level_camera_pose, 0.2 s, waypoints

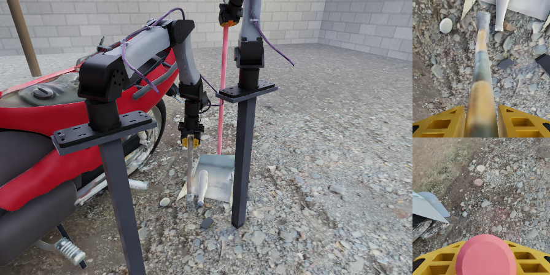R 90 74 1237, -24 67 71, 95 1 31, 23. L -66 506 885, -6 100 -1, 100 6 -2, 22. Camera 853, 0 47 88, 100 0 0
R523518559476567571595501531023 L484626471494600499600506498022

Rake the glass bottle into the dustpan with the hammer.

R523518559476567571595501531000 L484630473493600495600507498000
